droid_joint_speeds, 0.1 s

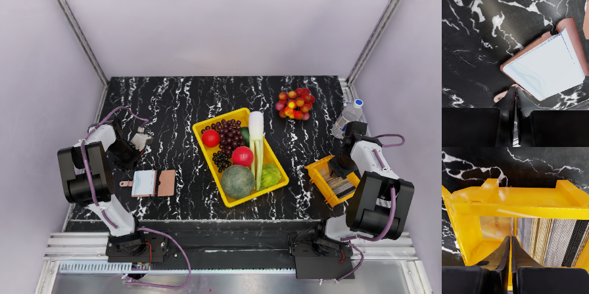R joints -17 83 50 -46 11 44, 237 -386 61, 14 -24 -96, -89 -46 -1, 1. L joints 13 100 61 -53 11 46, 254 363 33, 0 -19 -98, -54 -83 15, 0. Camera -172 14 963, 50 1 -86, 0 -100 -1

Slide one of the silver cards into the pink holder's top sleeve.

[0.05, 0.11, 0.16, -0.11, 0.09, 0.10, 1.00, 0.00, 0.00, 0.00, 0.00, 0.00, 0.00, 1.00]
